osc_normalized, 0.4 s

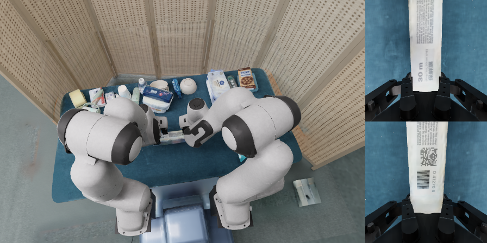R 346 -92 59, 0 -5 -100, 100 7 0, 42. L 331 125 58, 0 -14 -99, -100 -7 1, 40. Camera -142 14 1173, 46 -3 -89, -5 -100 0

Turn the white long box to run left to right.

[0.011, -0.002, -0.029, 0.000, 0.000, 0.000, 0.93, -0.005, 0.000, -0.022, -0.002, -0.002, 0.010, 0.99]
